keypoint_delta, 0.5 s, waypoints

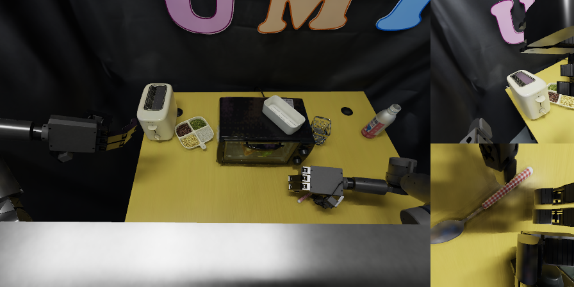R 356 795 274, 1 100 2, 75 1 -66, 41, tips -59 -65 137, -69 -114 135, -44 -131 133, -6 -90 64. L -376 520 404, -32 44 84, 94 6 32, 128, tips -62 48 147, -95 192 126, -74 219 119, -11 105 32. Base. Camera 829, 0 85 53, 100 0 0

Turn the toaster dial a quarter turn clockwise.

R499474499489499508512499488t500504503i497493504m497493504r500500500 L500499500499501500499500500t500500500i500500500r500500500 B500500502
